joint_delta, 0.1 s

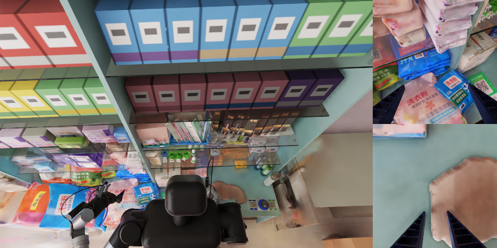R joints -5 -14 33 -81 10 59 -48, 280 -204 20, 36 -15 -92, -5 -99 14, 36. L joints 53 43 44 -124 109 48 147, 239 422 388, 75 -30 -59, -38 -93 0, 103. Camera -98 -34 1581, 56 0 -83, -3 -100 -2

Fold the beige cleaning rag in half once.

R485480534502492501537464
